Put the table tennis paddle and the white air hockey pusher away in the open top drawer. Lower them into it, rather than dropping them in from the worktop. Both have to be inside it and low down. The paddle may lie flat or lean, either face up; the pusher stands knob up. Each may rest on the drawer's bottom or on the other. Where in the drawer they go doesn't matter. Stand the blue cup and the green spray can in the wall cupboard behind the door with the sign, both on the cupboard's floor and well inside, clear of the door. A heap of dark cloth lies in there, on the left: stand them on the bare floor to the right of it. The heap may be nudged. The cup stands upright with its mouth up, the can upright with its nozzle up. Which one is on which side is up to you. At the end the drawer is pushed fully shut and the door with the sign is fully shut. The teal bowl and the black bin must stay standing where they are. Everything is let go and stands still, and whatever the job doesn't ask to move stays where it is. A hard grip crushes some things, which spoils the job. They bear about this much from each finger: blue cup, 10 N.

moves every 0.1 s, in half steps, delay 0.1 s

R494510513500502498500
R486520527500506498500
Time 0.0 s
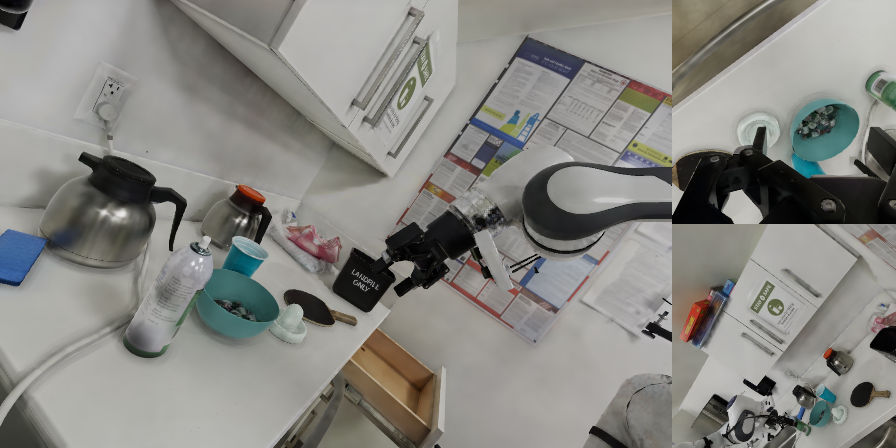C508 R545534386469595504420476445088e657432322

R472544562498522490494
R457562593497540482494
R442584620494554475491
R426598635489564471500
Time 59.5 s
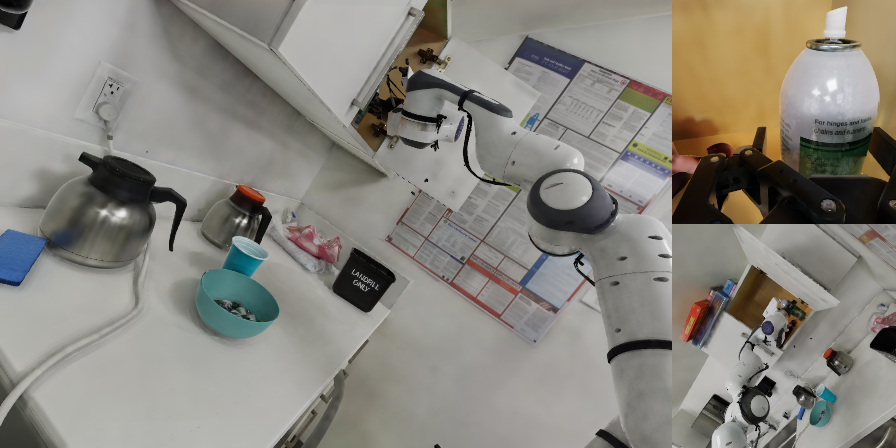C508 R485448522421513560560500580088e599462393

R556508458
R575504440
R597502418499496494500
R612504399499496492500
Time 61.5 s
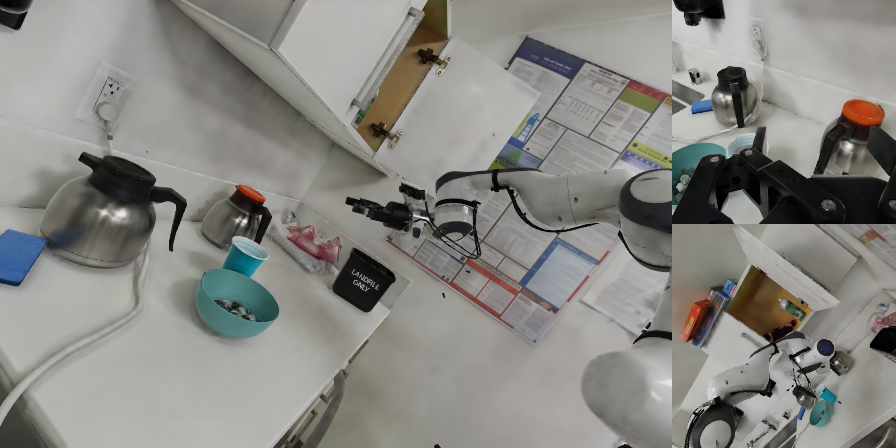C508 R517523467408529475474500596088e631448392

R442680484500436500500
R442680482500436498500
R439682476502436498500
R438682472504436497500
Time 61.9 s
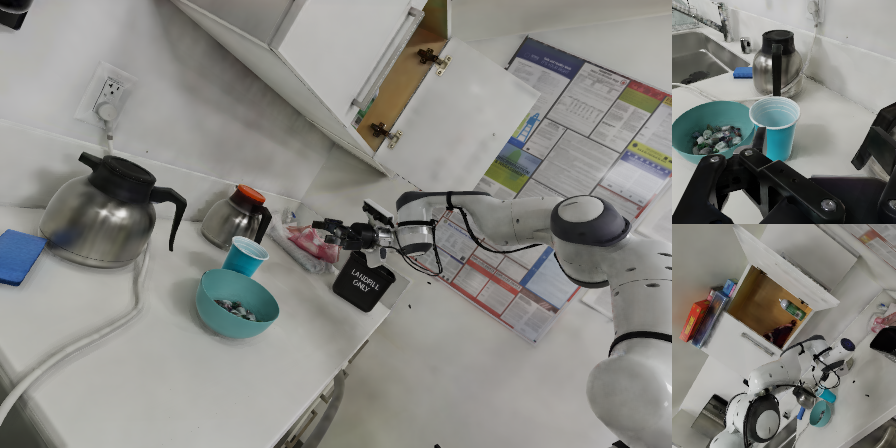C508 R509550461421532448445500583088e623471409

R432676461504444497500
R431672453504450497500
R432646447502464498500
R438620444502478498500
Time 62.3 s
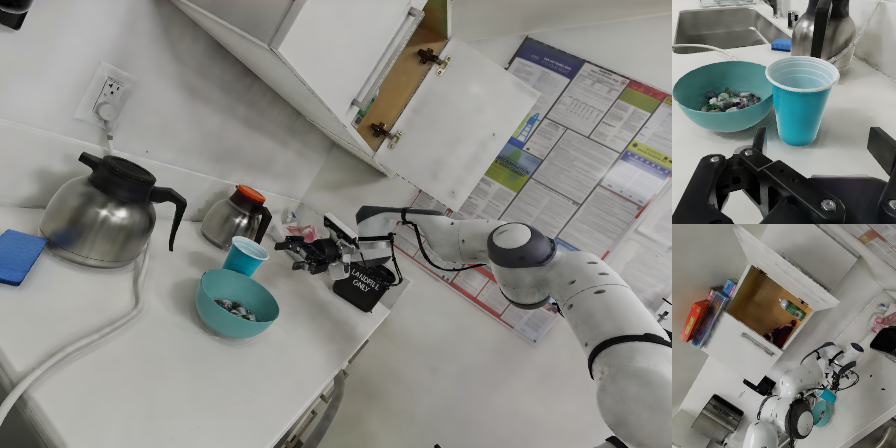C508 R498574451437533430426500567088e609495414

R454582455502488498500
R470552467502492498500
R488526492504496497500
R499514506
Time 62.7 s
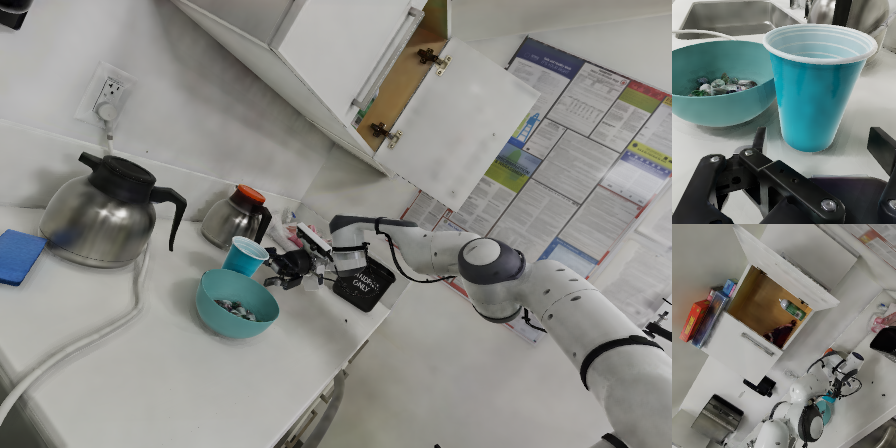C508 R490584443440532427423500563088e602506413

R506510513
R508512513
R508514509
R507512505
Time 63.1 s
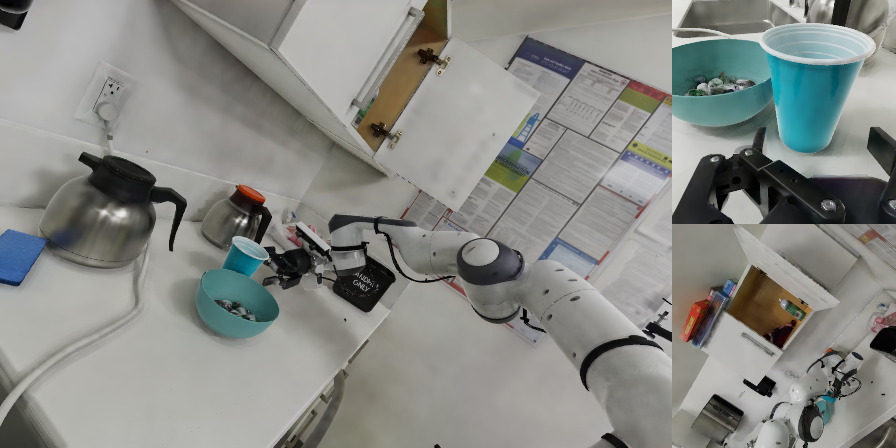C508 R491584444440533427423500564088e601507413

R502510502
R500506500
hold
hold
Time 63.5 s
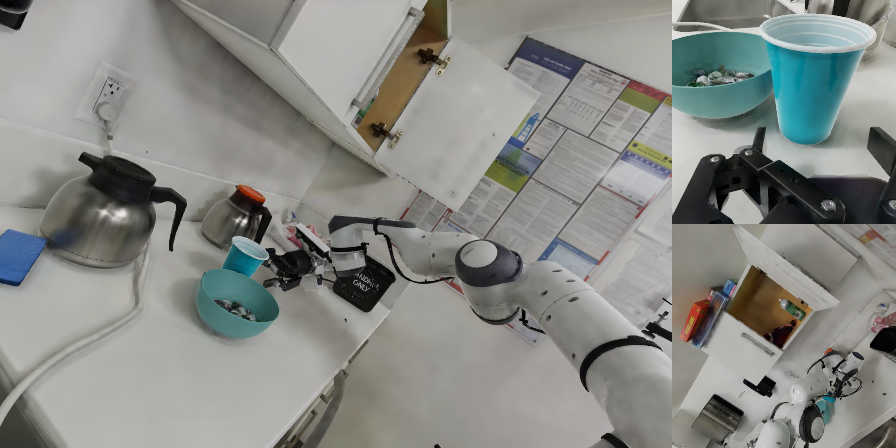C508 R491586445440534427423499563088e601507413

R502498498
R504496497
R504496497
R504496497
R504496499
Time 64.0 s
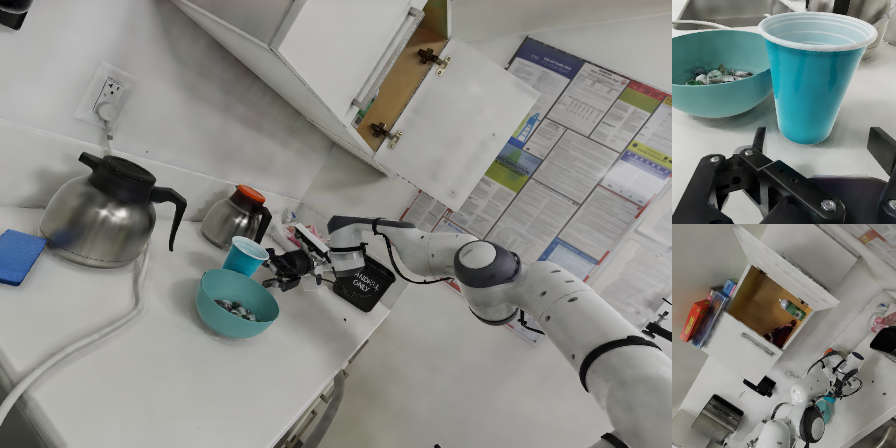C508 R491586444441534427422499563088e601508412

R502496500
hold
hold
hold
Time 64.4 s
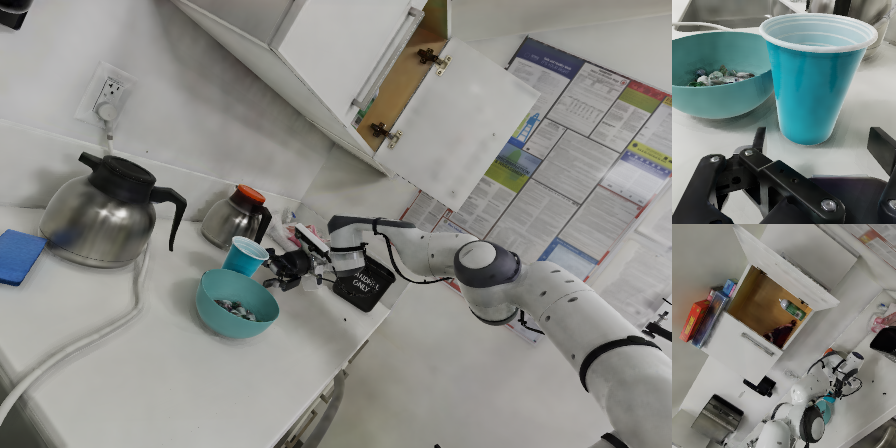C508 R491585444441534427422500563088e601508412

hold
R494498491
R486498480
R472496464
R459496448
R449494440
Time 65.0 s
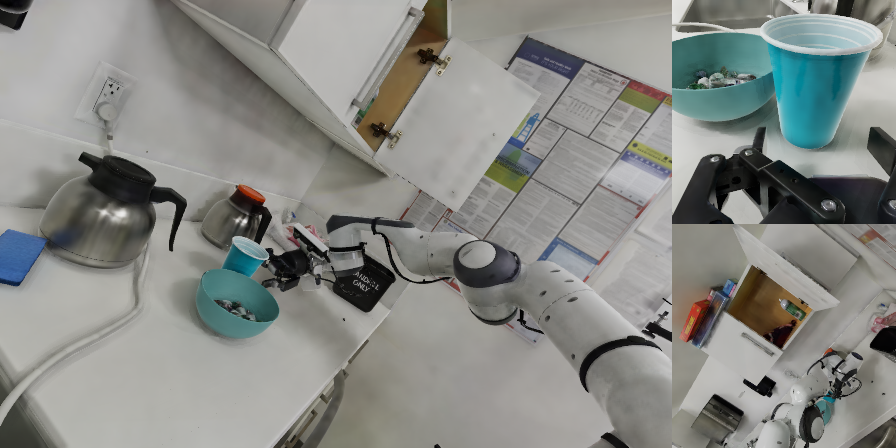C508 R489586441442534426421501562088e600508412

R445492440
R455492451
R465490463
R480490479502506502500
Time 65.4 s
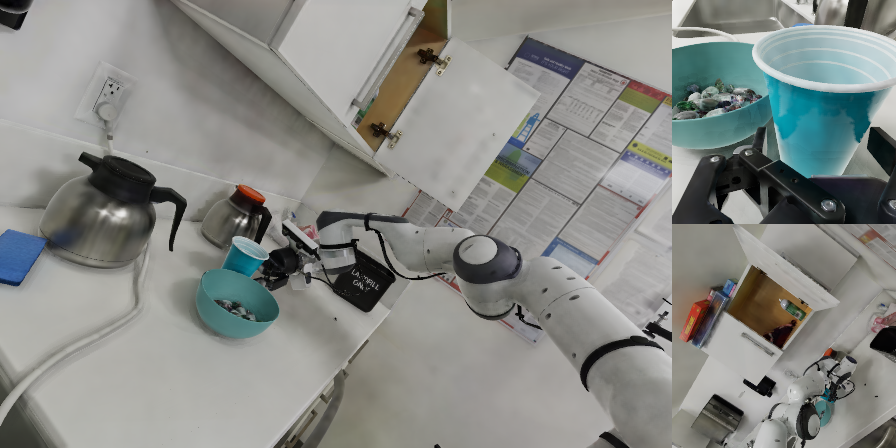C508 R482586433443534425421501561088e597506410

R488492490502506502500
R493492497502506502500
R493494497500506502500
R493494497500506502495
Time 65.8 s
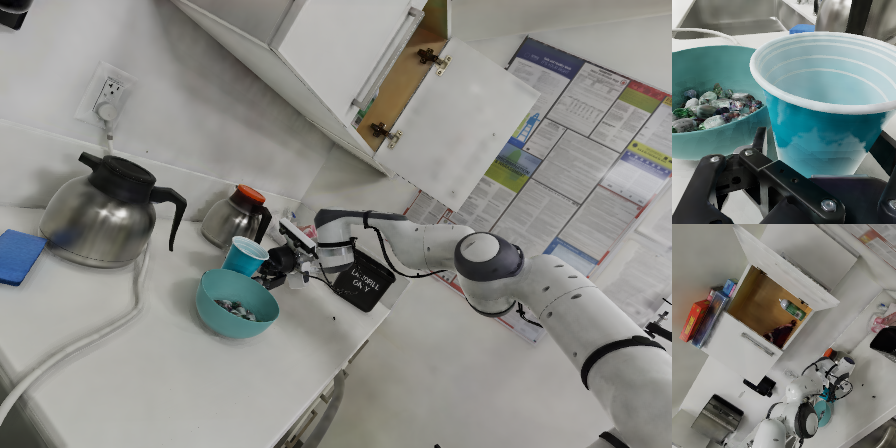C508 R482585432443534425421501561088e596504409

R493494497500506502495
R497496494500504502495
R501498494
R503488493
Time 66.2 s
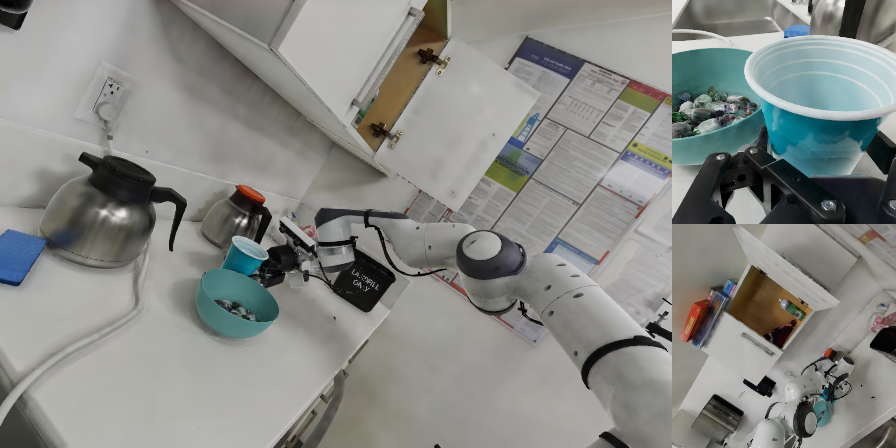C508 R481585432441535427422501563082e597503409

R503476495
R502462498
R502452498
R500446498
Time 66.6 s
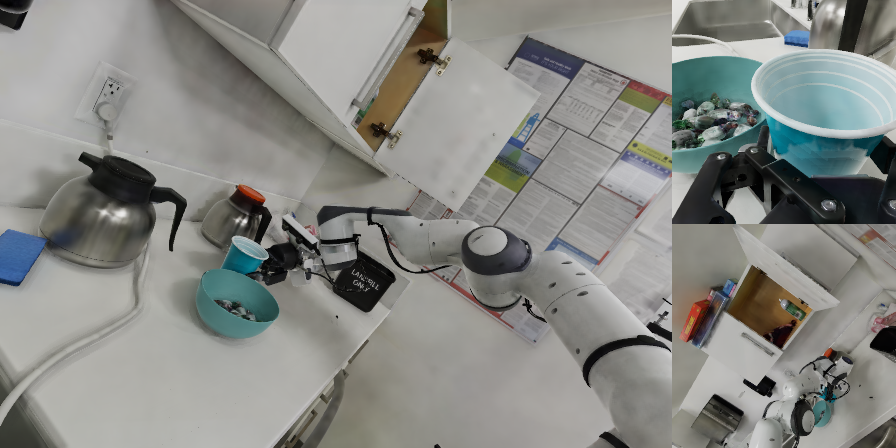C508 R481580432441534427422501563082e597499410

R502446498
R502438498
R504430497
R508428499
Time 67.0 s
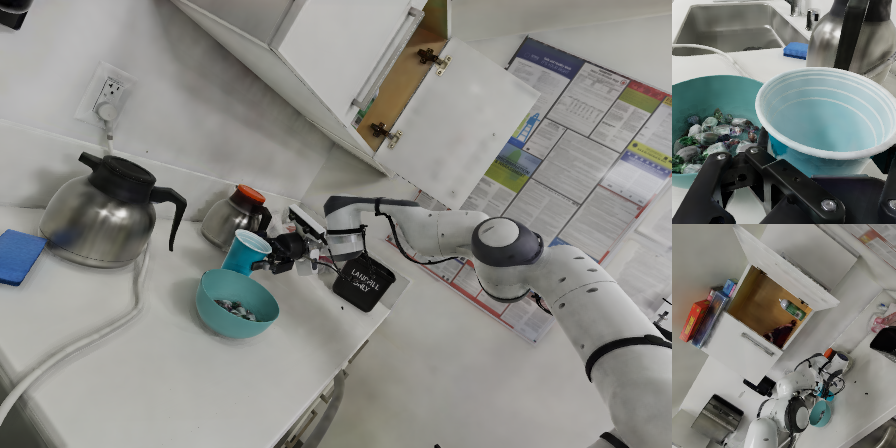C508 R481572432441534427422499563082e599492409

R512426500
R514438502
R516450501
R514468498495498497500
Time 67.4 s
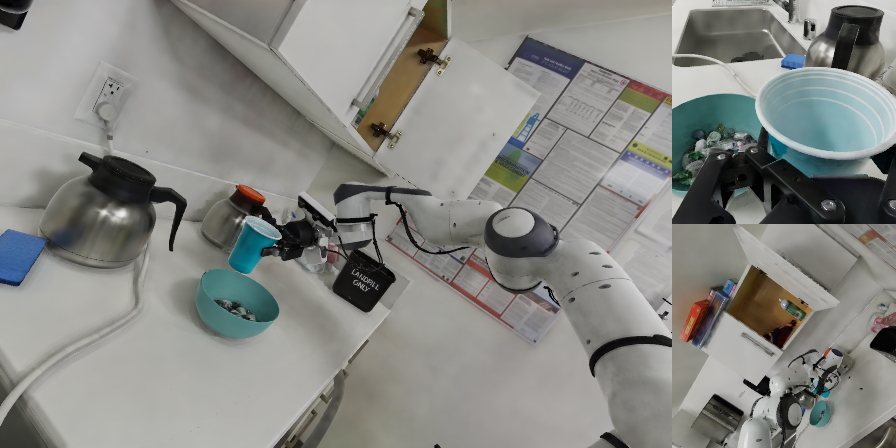C508 R482562434440535428423498564082e601486408

R511482494493498497500
R507490493494498499500
R503494493494498499500
R501494496494498499500
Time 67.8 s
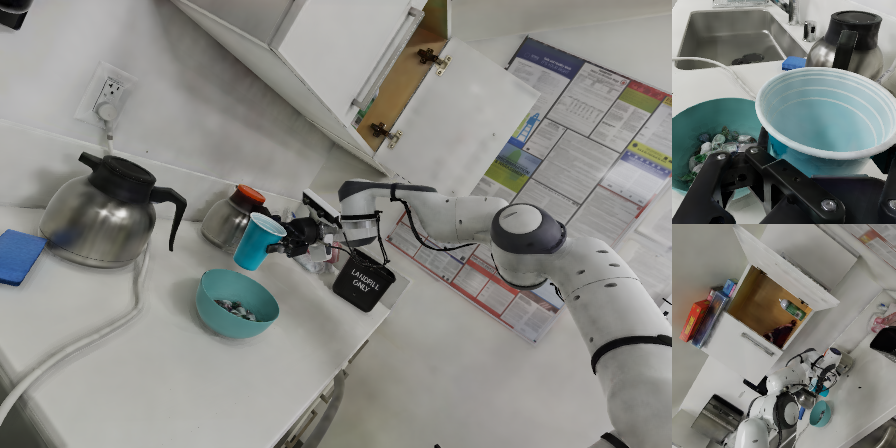C508 R483561434440535428423498564082e602483408

R502492498
R500492498
R500494500
R498496502
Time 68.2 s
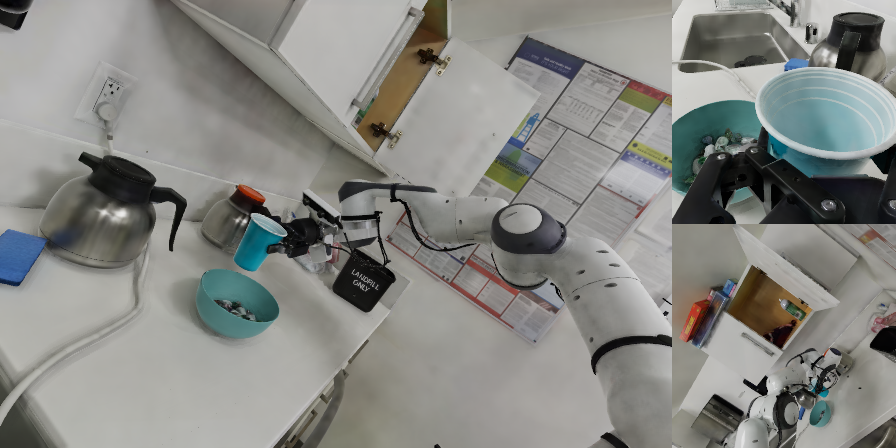C508 R483560433441534427423500563082e602483408

R497498505
R497500505
R497502505
R496504503
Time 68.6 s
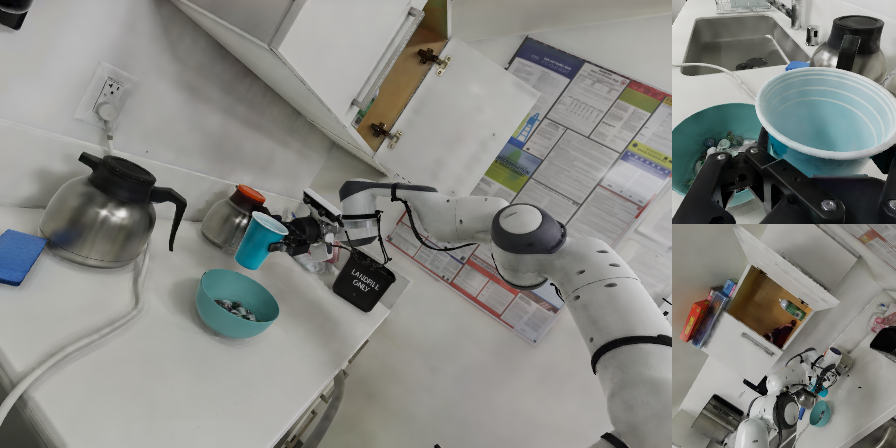C508 R483559433441534427422500563082e602483408

R498506502
R498508500
R498508500
R498506500
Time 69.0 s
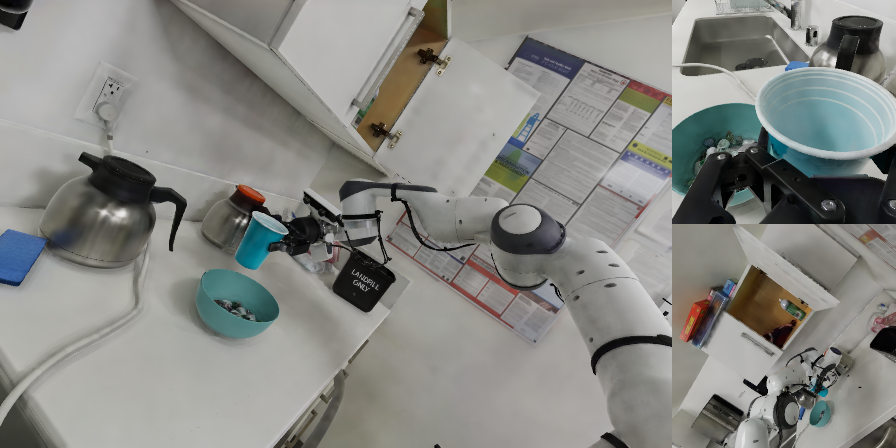C508 R483560433441534427423500563082e602484408

hold
hold
hold
hold
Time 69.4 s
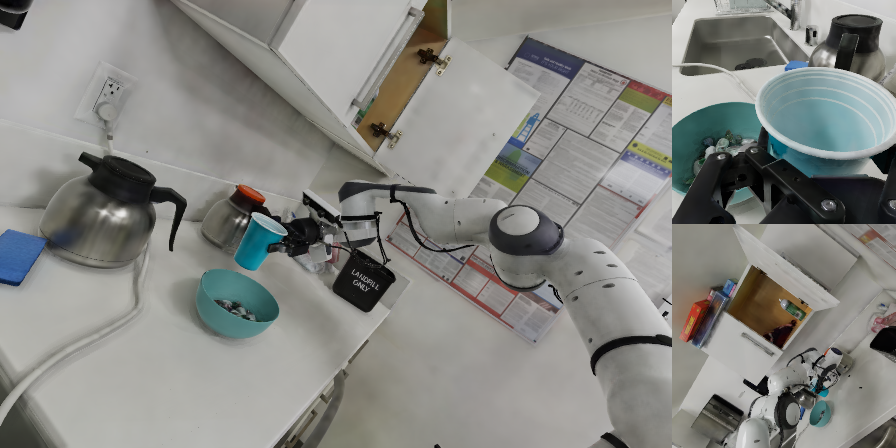C508 R483560433440533427423500563082e601485408

hold
hold
hold
hold
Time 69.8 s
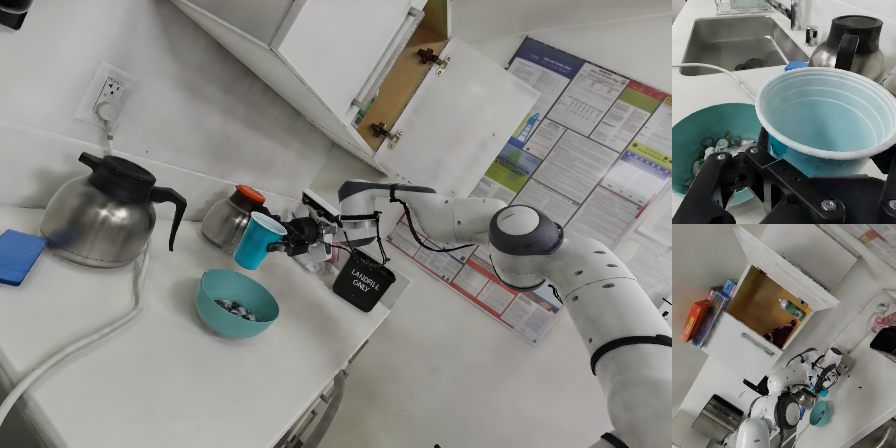C508 R483560433441534427422500563082e601484408

hold
R504486501
R507470505
R518438511
R531408517
R549370526
R565344533
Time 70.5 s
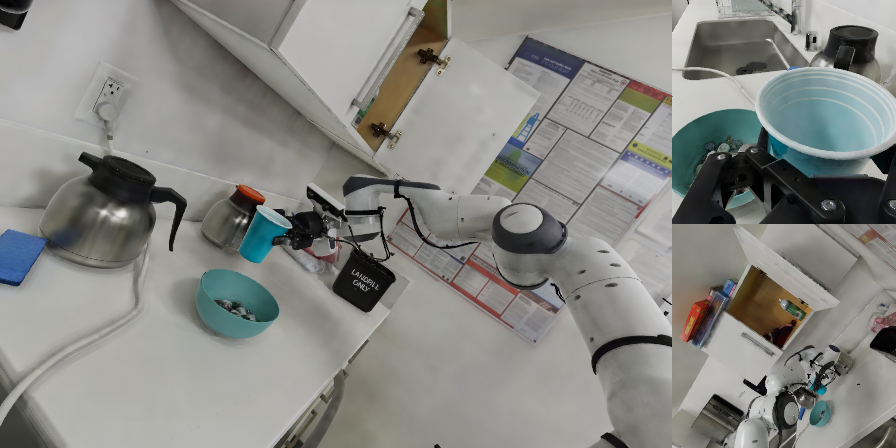C508 R484551436441533426422499562082e604480407

R574332538500510498500
R579330537499520496500
R583336532499526496500
R588342525499526494500
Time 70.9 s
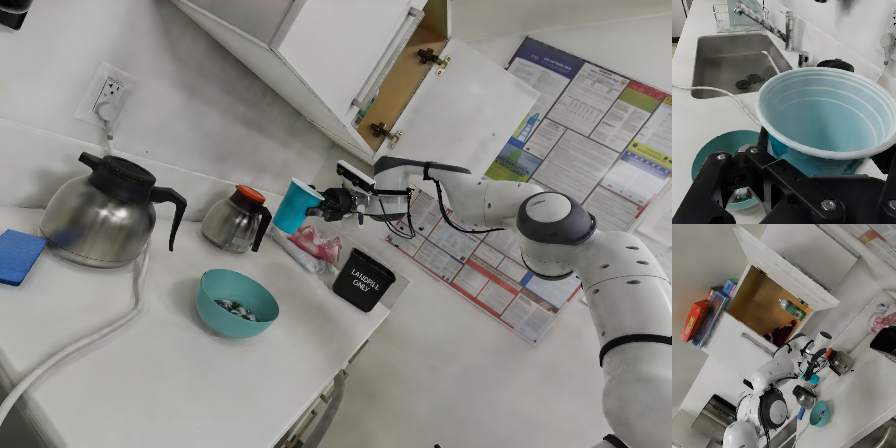C508 R493525445436533430426498567082e611468404

R591346523499522494500
R591348521499518494500
R587350523497522494500
R584350528497528496500
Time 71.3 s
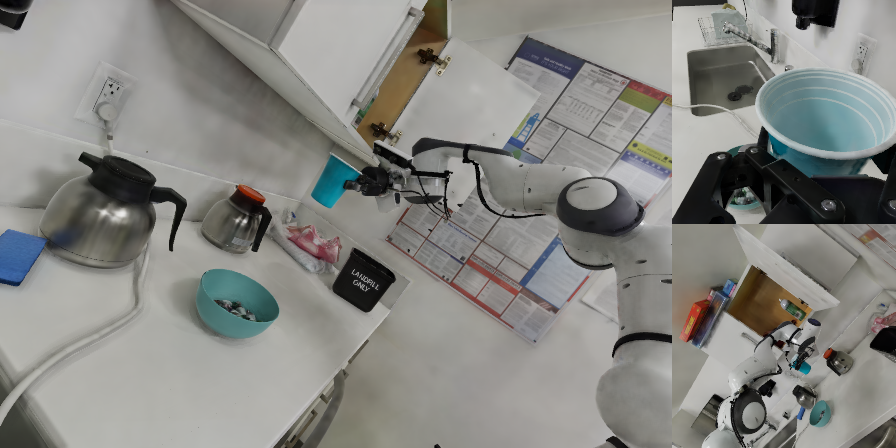C508 R504500451430534437432498574082e619455397

R580352531497546496500
R578352531497562496500
R571362532497580496500
R565372533499594494500
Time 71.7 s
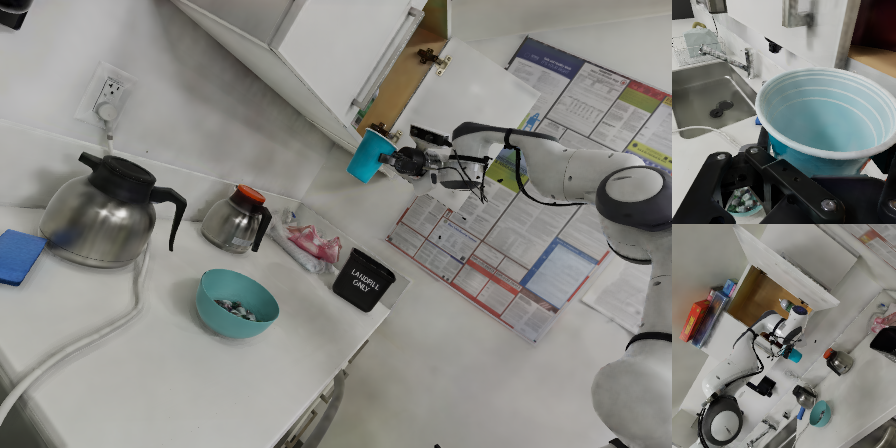C508 R514475460417532455452498587082e626443384

R552388534499602494500
R546400533497604492500
R527416540497602492500
R507426550495600495500
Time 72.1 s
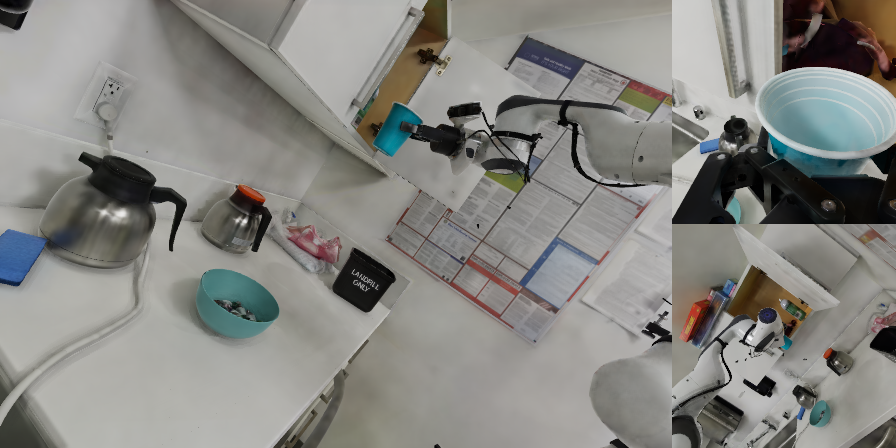C508 R517453468405533499498499600082e629432363

R468448560495588497500
R437466572496578499500
R403496582498554498500
R374506595498534500500
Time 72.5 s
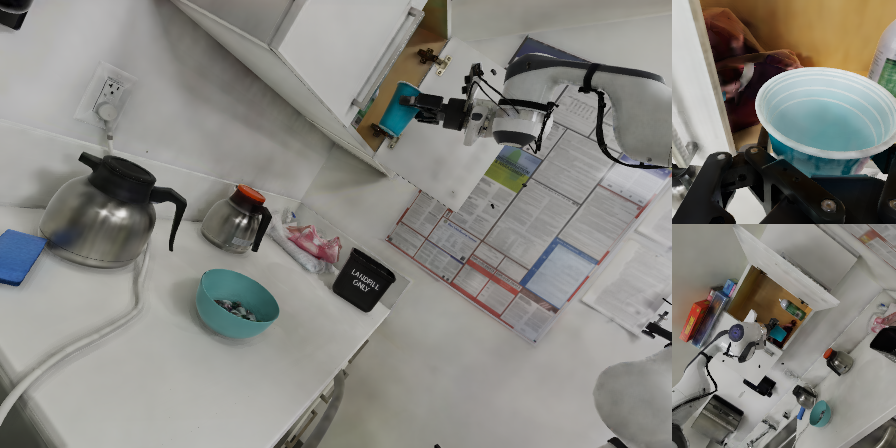C508 R509444475414535536538499592082e626431357

R360516607498518502500
R356522616499510506500
R371522610499506508500
R385518597501506508500
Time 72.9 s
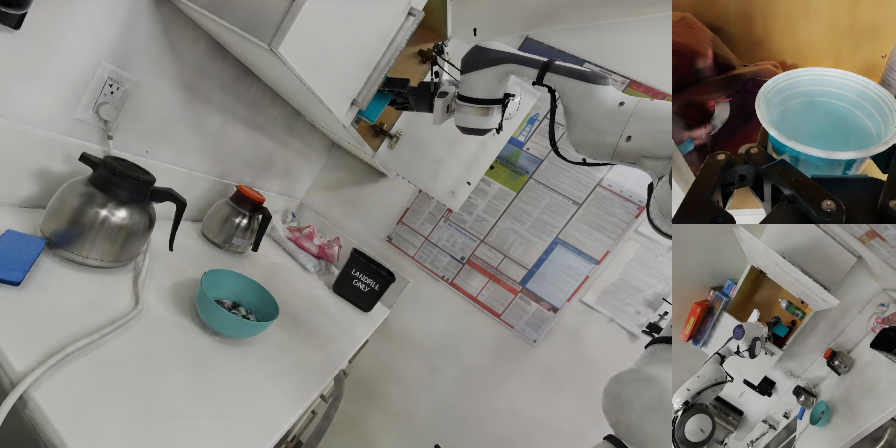C508 R489448486416537540543500590082e618438371

R408514579503506508500
R425508562503504508500
R449516543505504507500
R467526532505504505500
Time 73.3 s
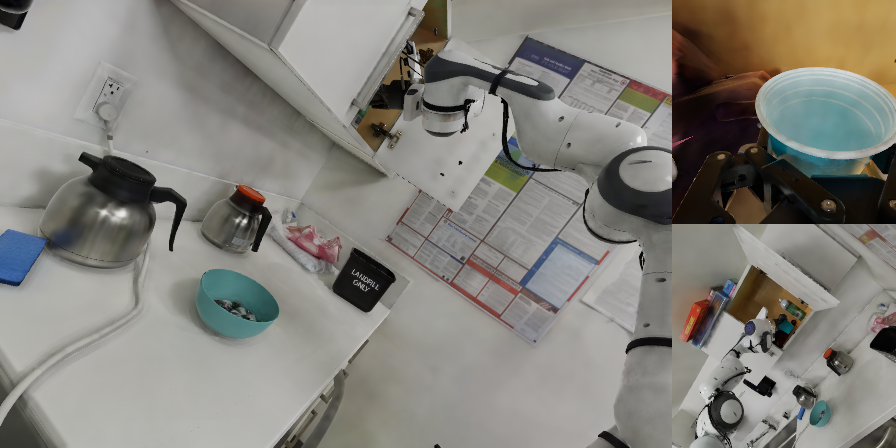C508 R477452494416536540544501590082e608447383

R484538525505504503500
R493544519505504503500
R498542514507504503500
R501540508507502503500
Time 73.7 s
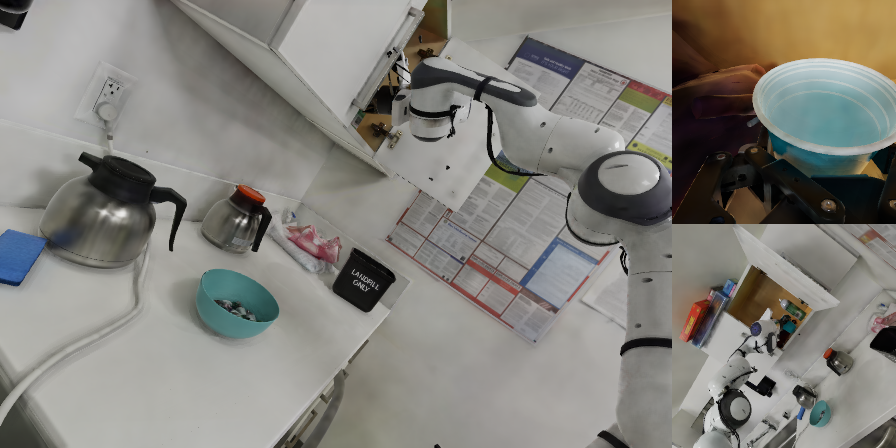C508 R475459496416536541545502589082e605451385

R502528502507502503500
R504514501
R508504501
R508500501
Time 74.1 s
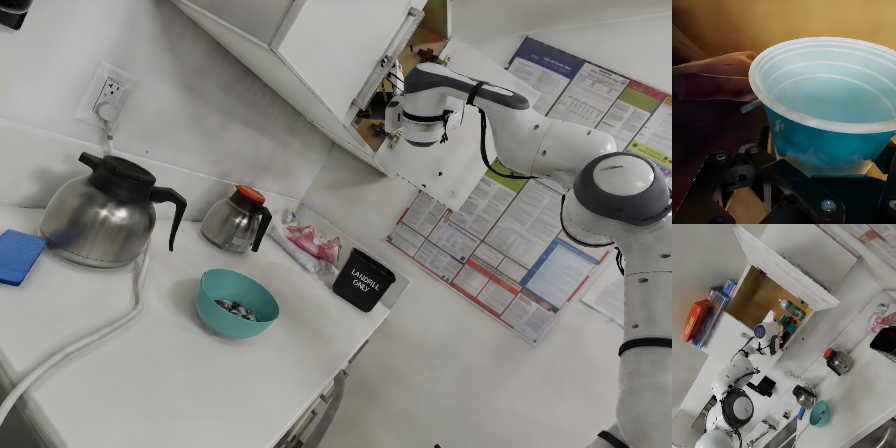C508 R474462497416535541545501589082e605452386

R510502500
R510502500
R508504501
R508502499
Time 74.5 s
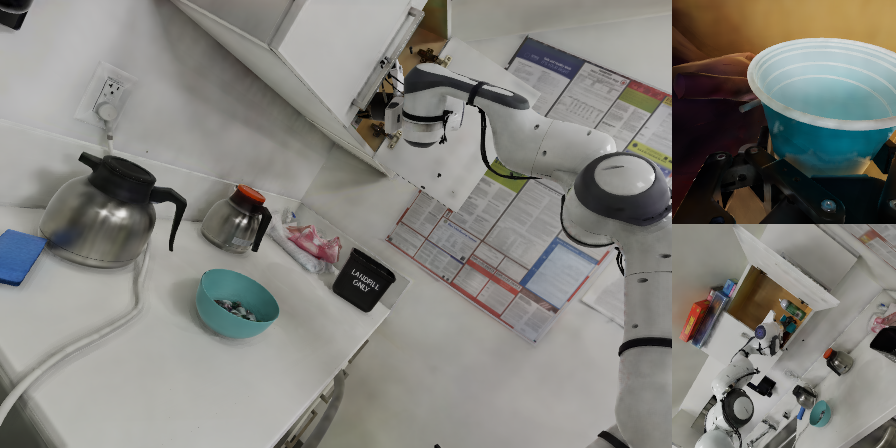C508 R475462497416534543545500589082e605451386

R506500497
R503498495
R503498495
R503498495
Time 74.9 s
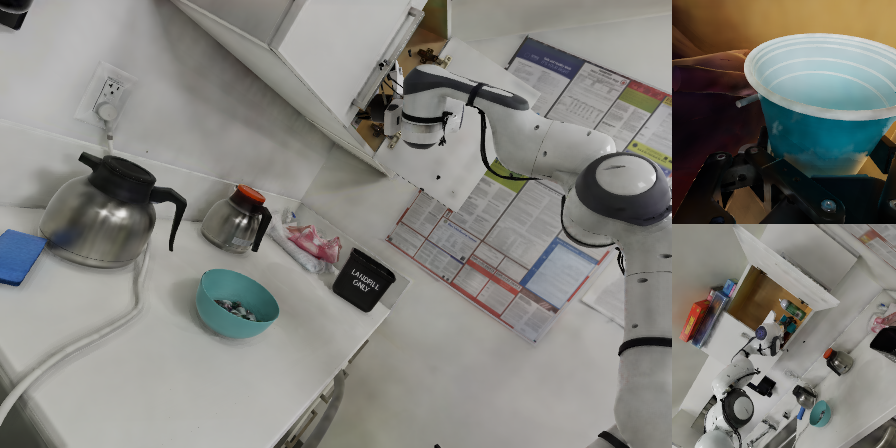C508 R475462497416534543545500589082e605451386

R502498498
hold
hold
hold
